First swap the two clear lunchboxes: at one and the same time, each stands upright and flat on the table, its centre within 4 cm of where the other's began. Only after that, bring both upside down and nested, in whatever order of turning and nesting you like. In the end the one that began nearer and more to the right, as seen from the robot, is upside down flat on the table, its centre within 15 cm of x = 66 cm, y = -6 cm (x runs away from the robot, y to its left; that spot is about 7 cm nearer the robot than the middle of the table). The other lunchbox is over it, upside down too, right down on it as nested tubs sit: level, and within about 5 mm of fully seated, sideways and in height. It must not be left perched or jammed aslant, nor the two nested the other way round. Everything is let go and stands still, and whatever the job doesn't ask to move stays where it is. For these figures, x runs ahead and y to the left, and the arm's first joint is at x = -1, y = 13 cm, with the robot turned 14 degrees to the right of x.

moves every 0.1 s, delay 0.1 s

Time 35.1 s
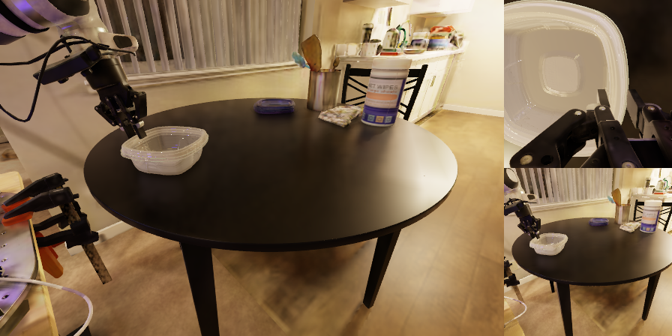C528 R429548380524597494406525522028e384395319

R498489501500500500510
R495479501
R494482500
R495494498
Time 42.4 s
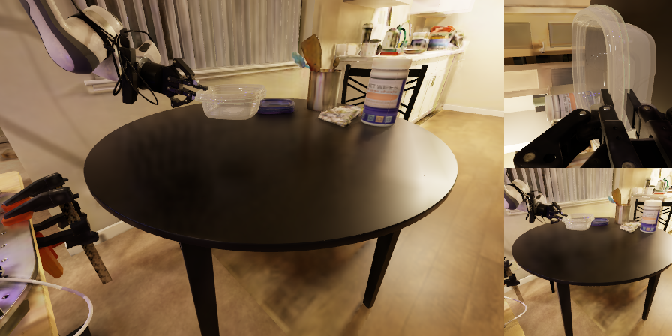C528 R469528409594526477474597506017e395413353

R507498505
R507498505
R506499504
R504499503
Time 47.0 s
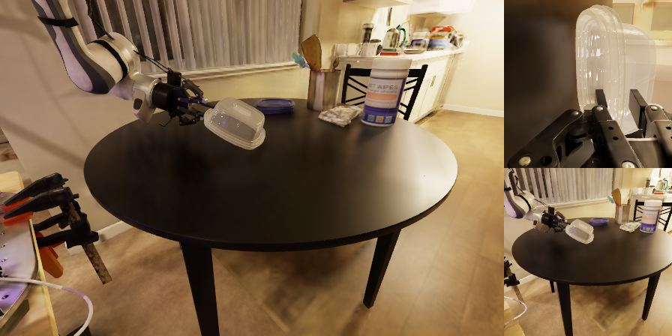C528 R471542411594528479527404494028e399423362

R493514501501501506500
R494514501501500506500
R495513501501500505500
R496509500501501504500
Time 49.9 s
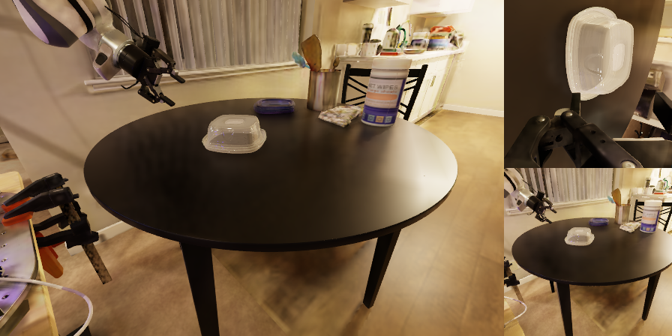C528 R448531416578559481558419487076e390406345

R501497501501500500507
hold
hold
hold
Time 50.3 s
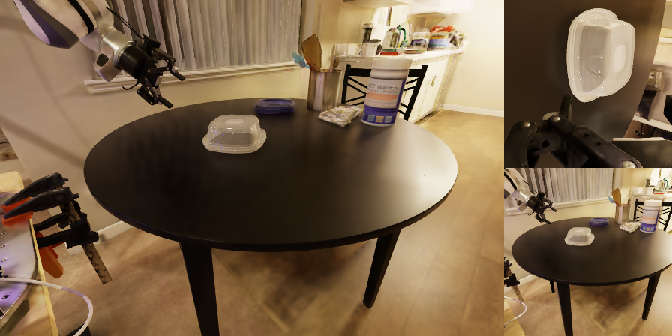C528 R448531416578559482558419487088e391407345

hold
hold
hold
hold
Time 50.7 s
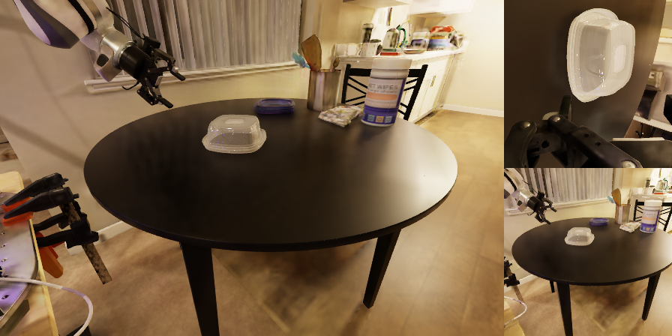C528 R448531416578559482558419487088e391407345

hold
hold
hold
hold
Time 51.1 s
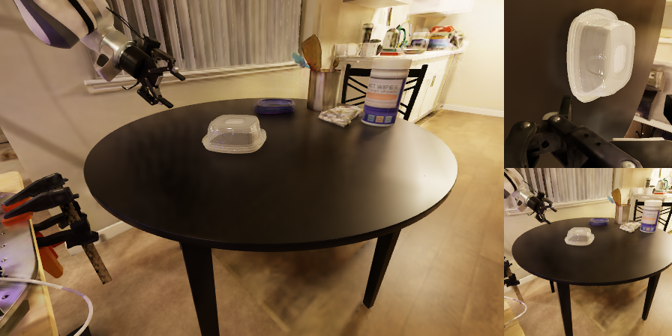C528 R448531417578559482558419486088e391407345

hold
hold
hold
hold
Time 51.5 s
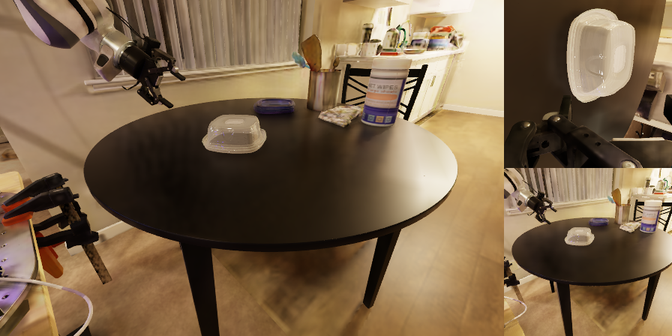C528 R448531417578559482558419486088e391407345

done
